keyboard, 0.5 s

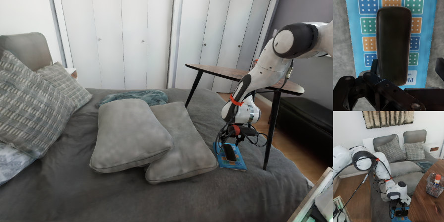R 430 641 864, 0 100 3, -100 0 8, 83. Camera 239, 3 45 89, 100 -6 0

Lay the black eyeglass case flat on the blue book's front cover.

> a20 r42 s33
